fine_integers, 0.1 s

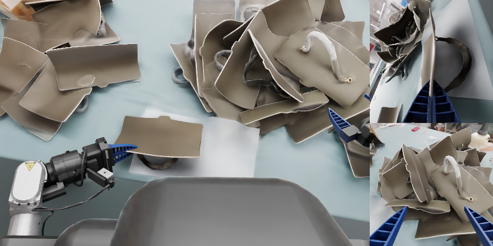R 345 -415 250, 77 31 -56, 38 -93 0, 102. L 257 166 70, 37 -85 -38, -71 1 -70, 2. Camera 130 1 893, 25 0 -97, 2 -100 0
34527,-41510,25004,-25803,-5048,-13704,10220,25704,16648,7014,13151,-21090,16416,244

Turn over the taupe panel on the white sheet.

34527,-41510,25004,-25803,-5048,-13705,10220,25663,16823,8074,13157,-21092,16400,0
